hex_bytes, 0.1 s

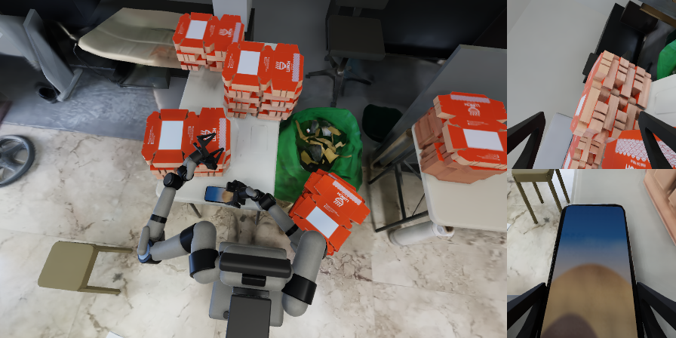R -104 1206 392, -81 58 6, 9 2 100, 84. L -137 936 545, 75 -5 66, 30 92 -27, 89. Camera 1244, 2 91 41, 100 -2 0

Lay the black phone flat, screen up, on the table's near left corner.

8418138677FD7FB7EB84980080080080080080001F
